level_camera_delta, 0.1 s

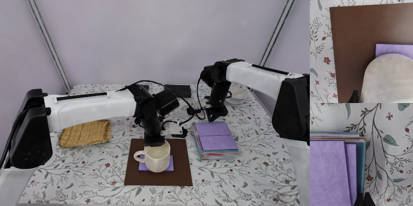R 235 501 484, -1 100 0, -4 0 100, 0. L 7 504 369, 19 97 14, -1 14 -99, 11. Camera 578, -1 64 77, 100 1 0

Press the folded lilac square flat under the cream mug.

R500498497499500499500 L501493500500500498489
